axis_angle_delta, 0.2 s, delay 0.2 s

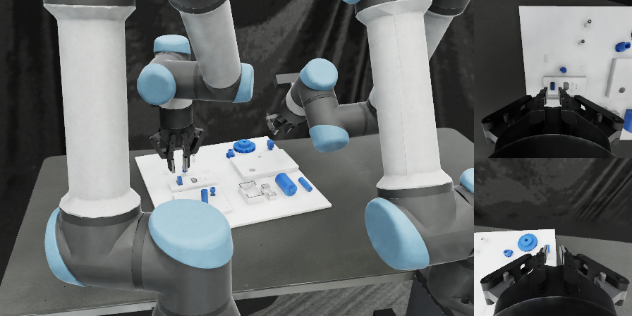R 592 -66 83, 67 7 -74, 9 -100 -2, 26. L 477 223 68, 0 0 -100, 14 -99 0, 24. Camera -603 313 661, 86 -19 -47, -21 -98 0

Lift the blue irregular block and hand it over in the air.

right position: -0.6 2.1 -1.5; rotation: -0.13 -0.67 0.73 4.2; gripper: 2.6
left gripper: 2.4
